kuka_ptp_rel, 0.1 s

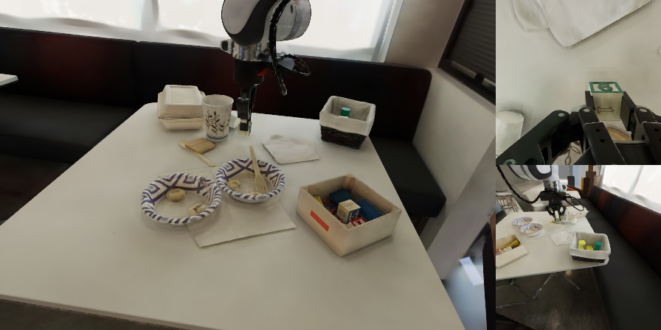R joints -14 48 -2 -85 2 134 -40, 690 -200 74, 1 -1 -100, -38 92 -1, 30. Camera 312 409 397, 43 -73 -53, -84 -54 6

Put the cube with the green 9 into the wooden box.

PTP_REL {A1 -0.17, A2 -4.97, A3 0.81, A4 -7.22, A5 -0.49, A6 2.45, A7 -3.88}
GRIP(0.4)
